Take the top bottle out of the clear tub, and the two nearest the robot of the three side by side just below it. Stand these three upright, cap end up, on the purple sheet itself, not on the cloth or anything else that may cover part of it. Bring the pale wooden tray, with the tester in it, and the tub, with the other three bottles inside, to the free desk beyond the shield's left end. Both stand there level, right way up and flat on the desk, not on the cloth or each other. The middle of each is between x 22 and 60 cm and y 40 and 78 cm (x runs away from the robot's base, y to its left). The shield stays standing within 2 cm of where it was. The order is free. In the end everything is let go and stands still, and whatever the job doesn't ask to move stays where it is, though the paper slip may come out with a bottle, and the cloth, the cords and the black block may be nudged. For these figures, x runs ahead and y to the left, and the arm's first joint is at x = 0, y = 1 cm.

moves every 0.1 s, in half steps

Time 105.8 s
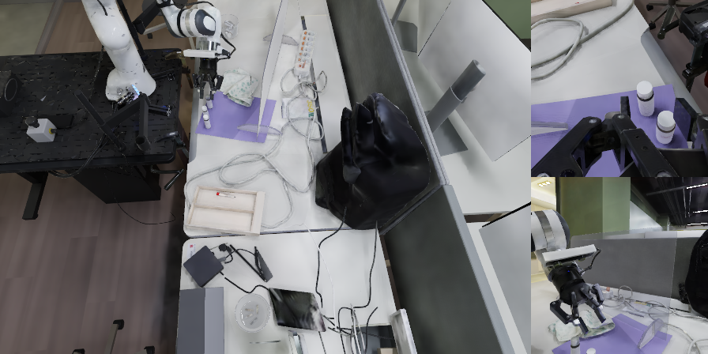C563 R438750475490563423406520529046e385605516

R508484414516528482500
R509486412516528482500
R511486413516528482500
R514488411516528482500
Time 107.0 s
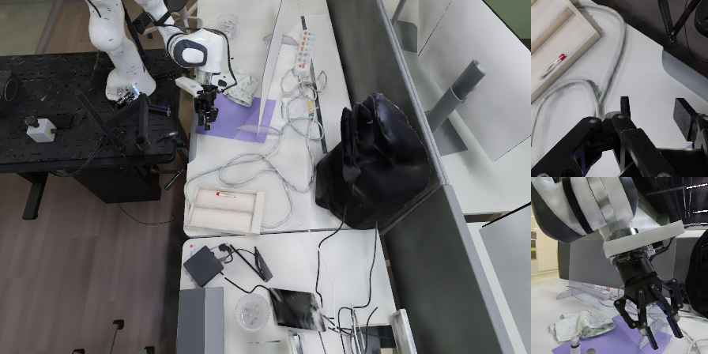C563 R440745434482583447437531571046e380603500

R529506394511530486500
R531508390511530486500
R531508390509528485500
R531508388509528485500
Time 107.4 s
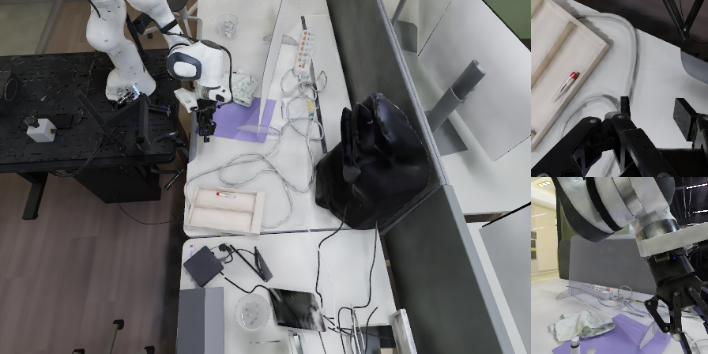C563 R442744420482588456451531582046e385605497

R531510388509528485500
R532510389511528486500
R534510390511528486500
R536512391511528486500
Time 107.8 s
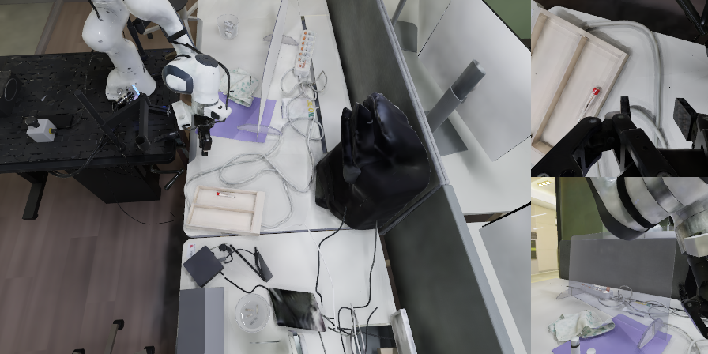C563 R443743406484592465467529590046e390608492

R537514392509528485500
R537516392512528484500
R536518393512528484500
R535520395514528485500
